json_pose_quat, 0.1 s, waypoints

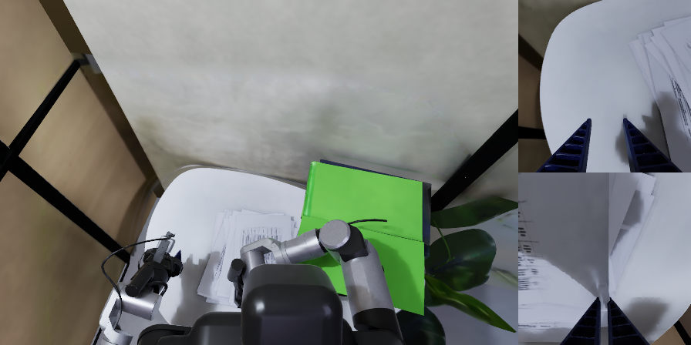R 210 97 55, -11 14 -98, -99 1 11, 9. L 344 311 159, 73 -16 -67, -34 -93 -16, 35. Camera -12 19 1306, 50 0 -87, 0 -100 -1
{"right": {"position": [0.210, 0.097, 0.055], "rotation": [0.011, -0.697, 0.712, 0.087], "gripper": 0.009}, "left": {"position": [0.344, 0.311, 0.159], "rotation": [0.000, -0.893, 0.192, -0.407], "gripper": 0.035}}

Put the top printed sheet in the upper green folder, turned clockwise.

{"right": {"position": [0.228, 0.108, 0.133], "rotation": [0.068, -0.708, 0.702, 0.039], "gripper": 0.000}, "left": {"position": [0.344, 0.310, 0.159], "rotation": [0.001, -0.893, 0.191, -0.407], "gripper": 0.036}}
